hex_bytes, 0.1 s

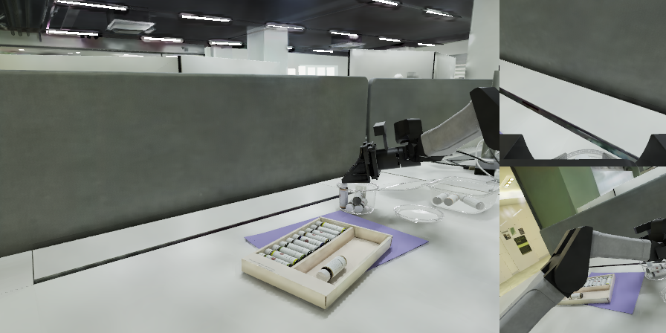R 277 239 909, -89 19 42, 43 -3 90, 41. Camera 330, -1 21 98, 100 3 0

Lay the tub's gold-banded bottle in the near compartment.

8047FF800800800800755
